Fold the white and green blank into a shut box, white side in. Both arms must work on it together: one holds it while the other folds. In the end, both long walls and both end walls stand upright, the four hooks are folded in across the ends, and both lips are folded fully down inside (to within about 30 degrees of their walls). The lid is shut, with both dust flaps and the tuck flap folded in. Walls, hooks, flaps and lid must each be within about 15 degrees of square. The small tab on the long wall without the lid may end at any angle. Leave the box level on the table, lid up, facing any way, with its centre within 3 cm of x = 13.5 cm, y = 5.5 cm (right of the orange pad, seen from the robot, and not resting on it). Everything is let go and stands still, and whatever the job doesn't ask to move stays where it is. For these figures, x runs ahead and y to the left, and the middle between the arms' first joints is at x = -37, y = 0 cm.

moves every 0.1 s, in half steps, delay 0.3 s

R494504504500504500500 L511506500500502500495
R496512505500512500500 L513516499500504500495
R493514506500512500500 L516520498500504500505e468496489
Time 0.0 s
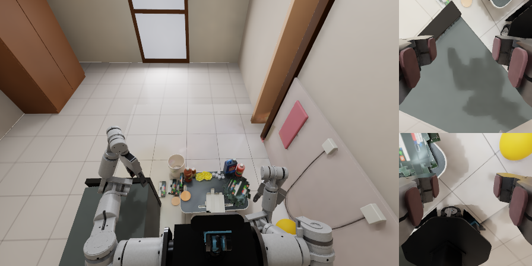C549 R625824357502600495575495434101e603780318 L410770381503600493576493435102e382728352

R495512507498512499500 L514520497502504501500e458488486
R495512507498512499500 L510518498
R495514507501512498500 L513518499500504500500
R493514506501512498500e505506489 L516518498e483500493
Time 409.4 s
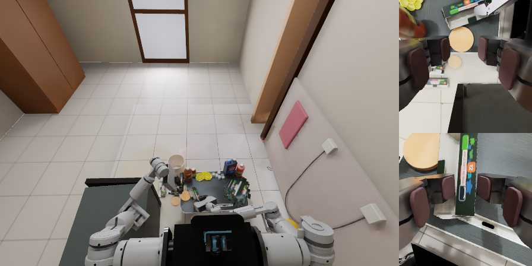C549 R510878387478586547592503539033e616770331 L472838393528596502504501400057e402770332

R498500499499500502522
R498500499499500502522
R500500500500500500506
hold
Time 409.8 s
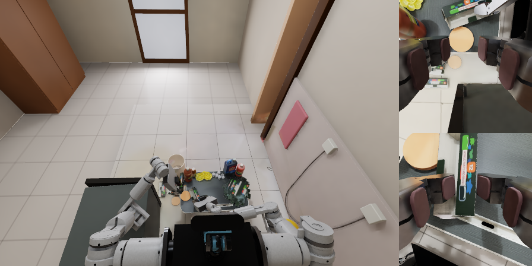C549 R510878386477586546592503539048e617770331 L472838393528596502504501400057e402770332

hold
hold
hold
hold
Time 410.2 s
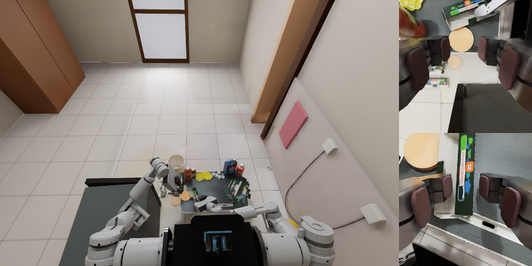C549 R510878386477586546592504539054e617770331 L472838393528596502504501400057e402770332

hold
hold
hold
hold
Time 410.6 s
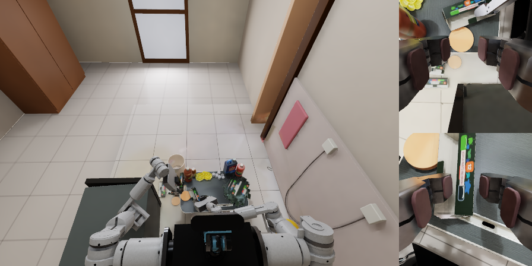C549 R510878386477586546592504539054e617770331 L472838393528596502504501400057e402770332

hold
hold
hold
hold
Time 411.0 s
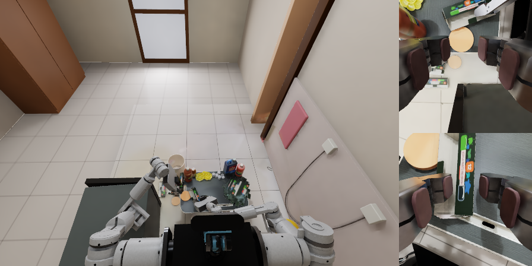C549 R510878386477586546592504539052e617770331 L472838393528596502504501400057e402770332

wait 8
R502488501
R502476501
R502472501
R501476503
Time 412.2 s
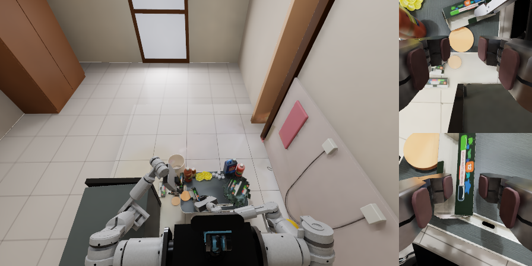C549 R509877386477586546592504539053e617770332 L472838393528596502504501400057e402770332

R501484503493514501500
R503488503486528503500
R501486503485530504500
R499486502484530506500
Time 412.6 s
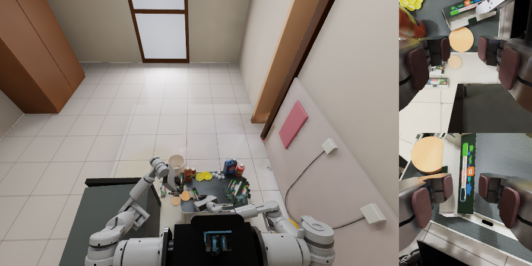C549 R512873387479587545594504535053e616769333 L472838393528596502504501400057e402770332

R500486504484530506500
R504486506485530504500
R500488504485530504496e462496497
R500490504485530504500e462492497
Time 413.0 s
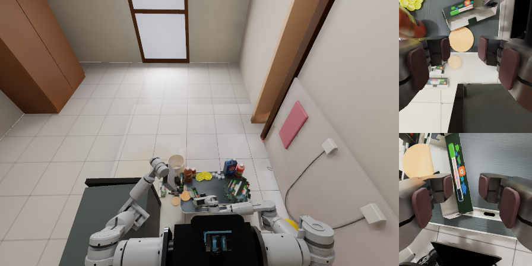C549 R512871387486591538599511511053e610768333 L472838393528596502504501400057e402770332

R500492504485530504500
R501492507485530504500
R501492509483530508500
R501498507481530509500
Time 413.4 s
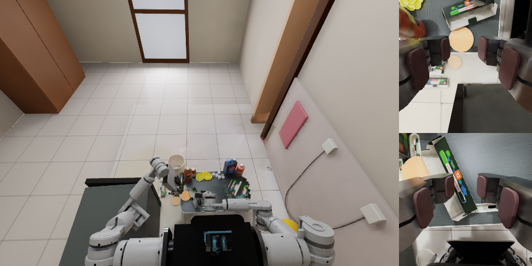C549 R513869388491595530598514486049e604766333 L472838393528596502504501400057e402770332

R501498509481528509500
R499496508482528512500e498478521
R501498507488520508500e505480519 L506508496500498500500
R505498509492512503500 L513518495499494502500e524514490
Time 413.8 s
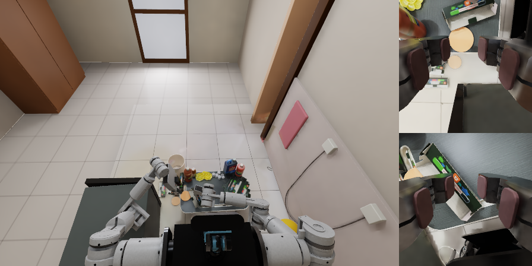C549 R514868389491598519592516463048e600763335 L472838393528596502504501400057e403770331

R501498507494512504500 L518522494498492504500e529516488
R499500506494510504500 L521522492499492502500
R501502503492510503500 L518520493499492502500
R501500503495508502500e504486515 L514516493
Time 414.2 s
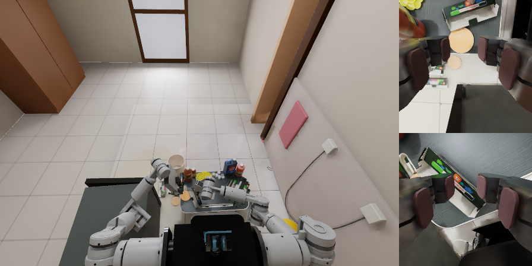C549 R514868390488598513586517452048e600761338 L474840393527596502507501400057e404771330

R500498504497508503500e508484517 L516516494499496502508
R505500509495510502500 L516520494499492502508
R502500505494510504500 L518522493499492502500
R501500503494510504500 L517522492499492502500
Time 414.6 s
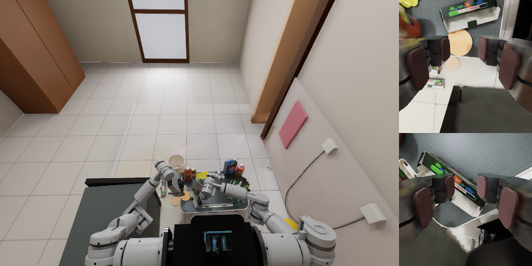C549 R512867390486599509582517445048e600759339 L477844392525597503512500401063e408774328

R501500503492510503500 L517522492499492502500
R500500504495508502500 L514518493
R500500504497508503500 L514516493499496502505
R501500503494510504500e509490510 L516520494498492504505
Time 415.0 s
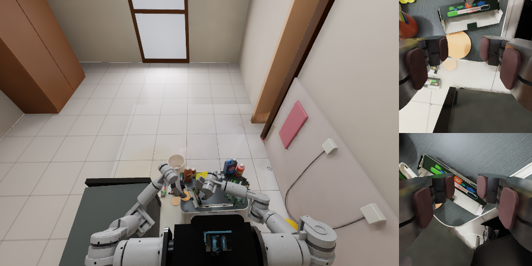C549 R515868391485599505577515437048e600757341 L481849390523597504519500402062e412776326

R500500504492510503500e505486513 L518522493499492502500
R503500508494510504500 L518522493499494502500
R501500507494510504500 L517522492499494502500
R503502503495508502500 L513516495499494502500
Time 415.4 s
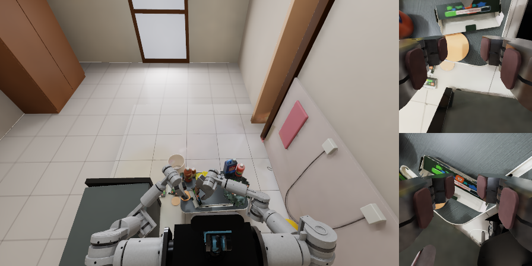C549 R513868391482598501572514432048e600756342 L484853389522598505524500403067e415777325

R501502503495508502496 L513516495499494502500
R501500503494510504500 L517520496499492502500
R500500504494510504500 L518522493498492504500
R500500504494510504500 L518522493498492504500e506500502
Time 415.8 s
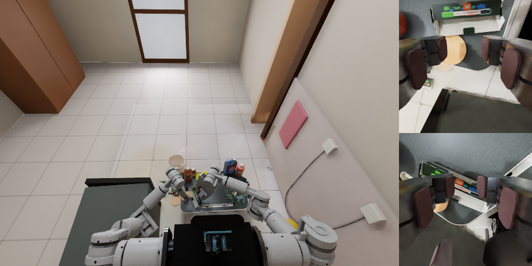C549 R514868392480598498567513427041e600755343 L487857388520598506528500404067e418778323

R501500503494510504500 L518522494499492502500e499498502
R501500503495508502500 L510518496501494503500
R501502503495508502500 L509516499
R498500504495508502500e507490509 L511518500
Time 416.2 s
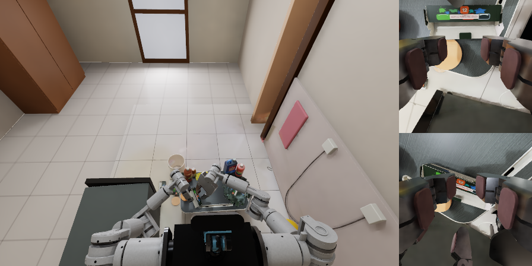C549 R513868392477597496562511422042e600754343 L491862387518598506534499406067e421779322

R501500503497508503500e509490510 L508516501
R504500506497506503500 L508516501e495496507
R504502502495506502500 L506514501e492496508
R501500503497506501500 L504512502
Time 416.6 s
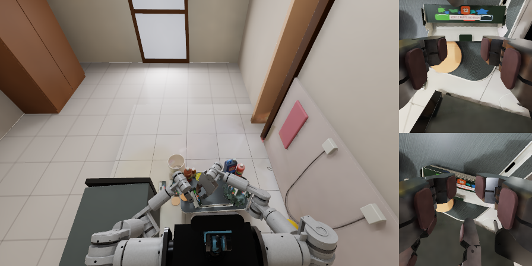C549 R513867393474596493556509418042e601753344 L493865387517598507536500407067e421779322

R499500502497504501500 L506510502
R499500502497504501500 L506510501
R499500502497504501500 L504510500
R502500501497504501500 L504508500
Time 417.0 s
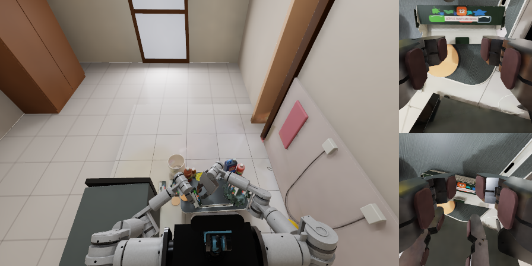C549 R515869394474596492553507415043e601753345 L494868386517598506536500407067e421779322

R502500501499504502500 L504506502
R500500504491516507500 L502504501
R500502504480528511500
R500504504489518506500
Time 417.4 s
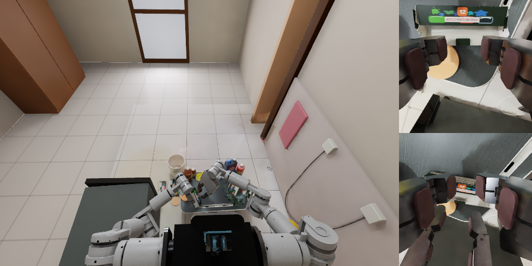C549 R515868394472596491550507414043e601752345 L495870387517598506536500407067e422778322

R497504503497506501500
R496504500
R496504500
R497504501
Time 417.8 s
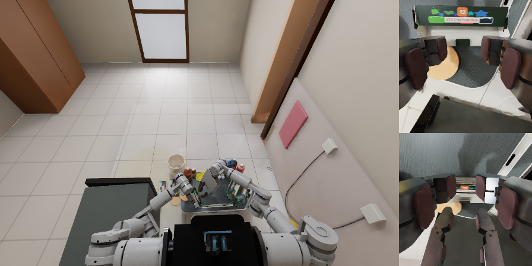C549 R515869395466593488538501408043e602752345 L495870387517598506536500407067e422778323

R497502501499502502500
R497502501
R498504499
R496504498498502499500e495490507
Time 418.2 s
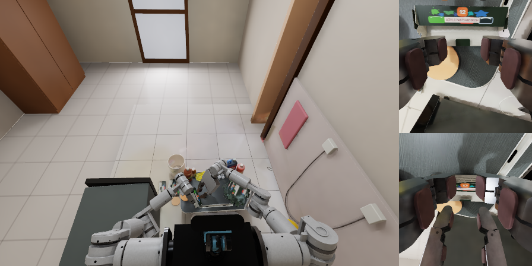C549 R514870395466593487537501407043e600752345 L495870387517598506536500407067e422778323

R496504500e495488507
R500504504
R499504502499500502500
hold
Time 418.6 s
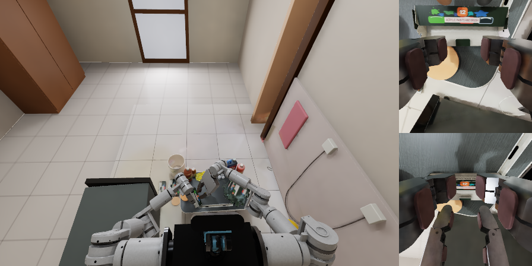C549 R513871395465593487536500407043e600751345 L495870387517598506536500407067e422778323

hold
hold
hold
hold
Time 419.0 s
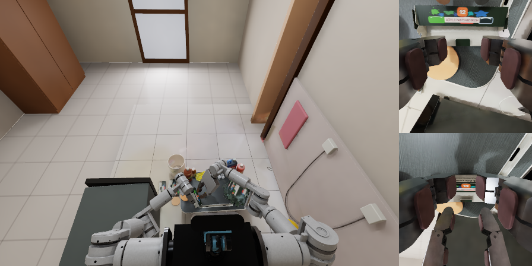C549 R513871395465593486536500407043e599750346 L495870387517598506536500407067e422778323

R498500499 L500502500
R496502498 L501502503
R494502498500502500500 L501502503
R496502498 L502504501
R498502499 L502504501
R496502498 L502504501
R496502498 L501504503
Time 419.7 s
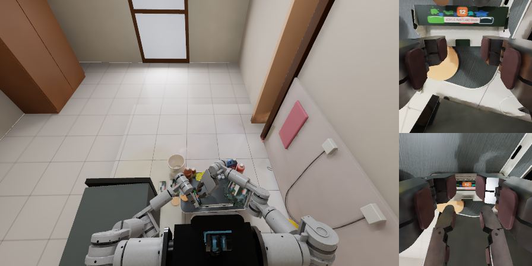C549 R512871395465593487536500407043e598750345 L496871387517598506536500407067e422778323

R496502498 L502502501
R494502498500502500500 L504502502
R496502498 L503504503
R496504498 L501504503
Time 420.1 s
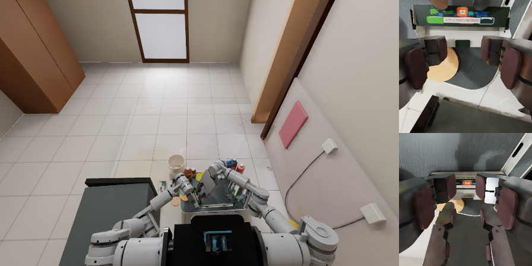C549 R511871395464593487535500406043e598751345 L496872387517598506536500407067e422778323

R496504498 L502504501500502500500
R496502498
R496502498500502500500e504494506 L501502503
Re506494507 L501504503
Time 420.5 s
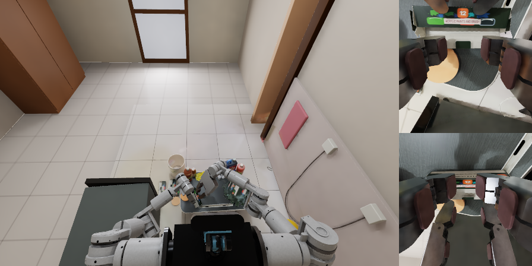C549 R510872395464593487534500406043e598751345 L496873388516598506536500407067e423778323

R504504500 L504504502
R504502502 L504504502
R500502500 L501504503
L501504503
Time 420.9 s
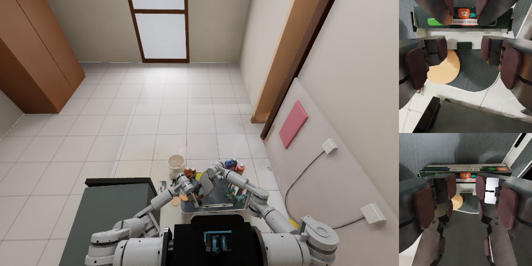C549 R508872393464592487535500406043e597750345 L496873388516598506536500407067e423778323

R500502500 L504504502
R502504501
R500506500 Le493496506
Le491496507
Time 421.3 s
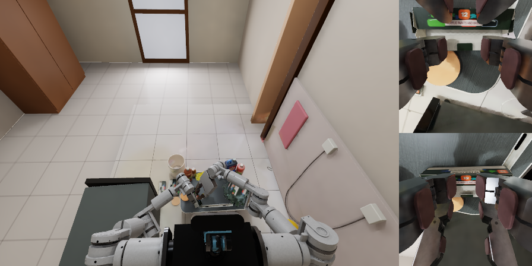C549 R508873393464592487534500406043e598750345 L497874389516598506535500407067e423778324

hold
R500504500
hold
R500502500
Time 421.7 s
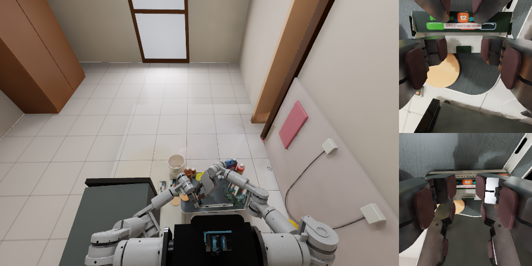C549 R510873394464593488533500406043e597750345 L498874389517598506535500406067e423777324

R498504499
hold
R500504500
R500500500
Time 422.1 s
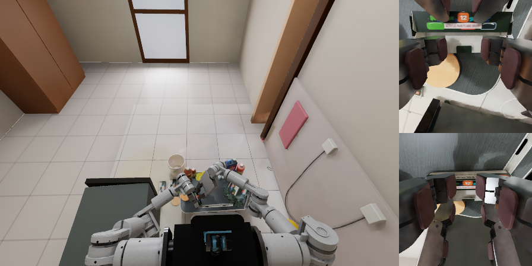C549 R510874395464593488533500406043e597750345 L498874389517598506535500406067e423777324

R500500500
hold
R500500500
R500496500
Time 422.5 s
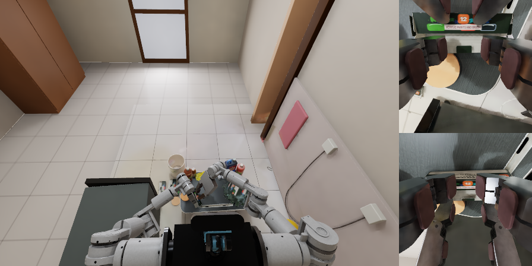C549 R509874394464592487533500406043e596750345 L498874389517598506535500406067e423777324

R502496501
hold
hold
hold
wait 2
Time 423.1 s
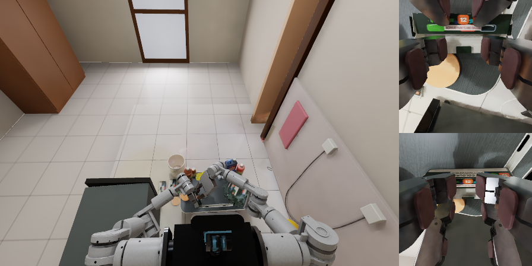C549 R508874394464592487534500406043e596750345 L498874389517598506535500406067e423777324

R499500497
R500502500
hold
hold
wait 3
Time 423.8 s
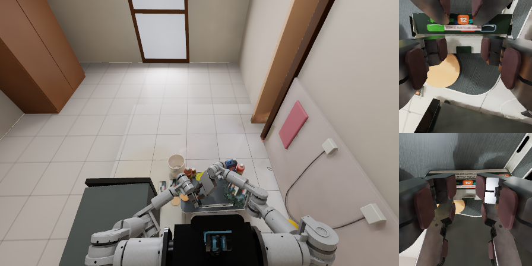C549 R509874394464592487533500406043e596750345 L498874389517598506535500406067e423777324

hold
hold
R501502498
hold
hold
hold
hold
hold
hold
R500502500
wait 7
L498504499
L496506500
L496504500
L497504501
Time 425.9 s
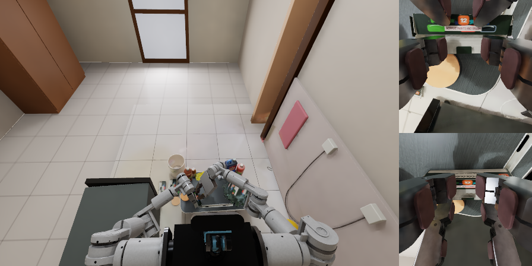C549 R509874394464592487534500406042e596750345 L498874389517598506535500406067e423777324

L497506501
L496506498
L498506499
L500506500
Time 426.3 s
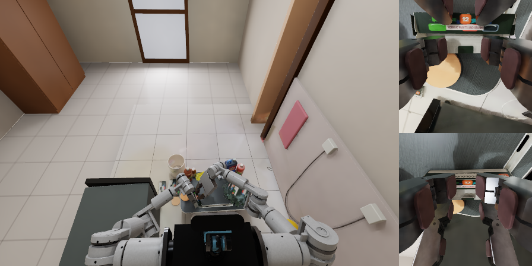C549 R509874394464592487534500406042e596750345 L497875389517598507535500406067e422777324

L500504500
L500504500
L501504498
L499504497
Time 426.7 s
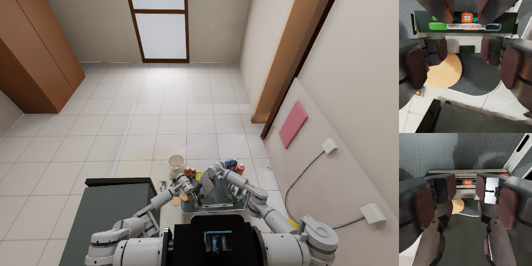C549 R509874394464592487534500406042e596750345 L497876390517598507535500406067e422777324

L500506500
L500504500
L500504500
L500506500
